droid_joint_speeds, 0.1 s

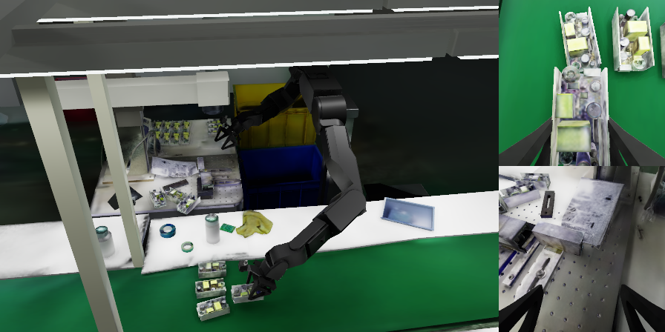R joints -10 43 41 -116 -37 -27 39, 406 -187 102, 76 28 -58, 35 -94 1, 80. L joints -2 -55 15 54 47 -32 -42, 351 666 40, 57 5 -82, 8 -100 -1, 49. Camera 455 1631 1210, -9 -82 -56, -99 10 0

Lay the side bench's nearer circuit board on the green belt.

[0.00, 0.00, 0.00, 0.00, 0.00, 0.00, 0.00, 0.20, 0.21, 0.07, -0.19, -0.35, -0.12, -0.20, 0.26, 0.94]
